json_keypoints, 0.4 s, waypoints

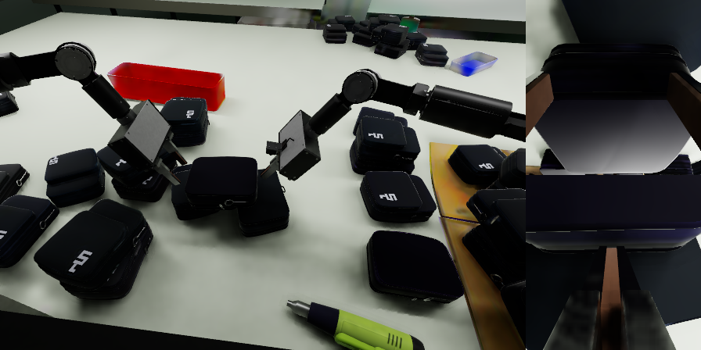R 566 49 146, -4 57 -82, 100 7 0, 0. L 544 269 156, 3 -41 -91, 100 8 -1, 61. Base. Head 6 47. Camera 132 8 612, 68 8 -73, 11 -99 0
{"right": {"points": [570.7, -19.6, 243.9, 555.9, 48.4, 145.7, 575.8, 49.9, 145.7]}, "left": {"points": [540.7, 317.7, 265.6, 584.5, 272.3, 155.8, 503.6, 265.6, 156.3]}, "base": [0.0, 0.0, 0.000], "head": [0.105, 0.820]}

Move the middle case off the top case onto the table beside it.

{"right": {"points": [570.2, -19.6, 234.3, 555.5, 48.4, 136.0, 575.5, 49.9, 136.1]}, "left": {"points": [541.0, 317.7, 256.4, 584.7, 272.2, 146.6, 504.1, 265.6, 147.0]}}
